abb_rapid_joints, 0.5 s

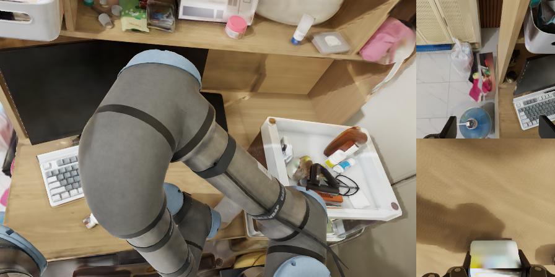R joints -25 -147 -146 40 75 -140, 339 -49 24, 35 15 -93, -39 92 0, 50. L joints -44 -53 -111 -85 70 41, 373 368 627, 49 2 -87, 2 -100 -1, 88. Camera -7 10 947, 51 -29 -81, -16 -96 24
T_ROB_R: MoveAbsJ [-24.8,-147.0,-145.8,39.6,75.4,-140.1], vmax, fine, tool0;
T_ROB_R: g_MoveTo 50.3;
T_ROB_L: MoveAbsJ [-43.8,-52.5,-110.8,-84.9,70.2,41.2], vmax, fine, tool0;
T_ROB_L: g_MoveTo 87.6;

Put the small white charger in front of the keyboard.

T_ROB_R: MoveAbsJ [-24.0,-140.1,-149.4,35.2,75.7,-138.3], vmax, fine, tool0;
T_ROB_R: g_MoveTo 63.6;
